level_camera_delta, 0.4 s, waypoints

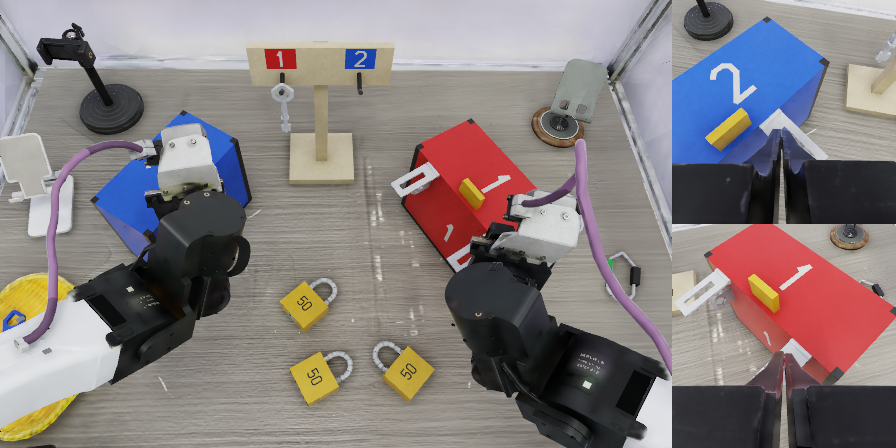R 191 526 265, 21 27 94, 97 3 -22, 0. L -159 535 337, -21 27 94, 98 0 22, 0. Camera 720, 2 88 48, 100 -2 0

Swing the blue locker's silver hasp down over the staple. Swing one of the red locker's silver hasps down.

R504508497500503497500 L501500500499501500500
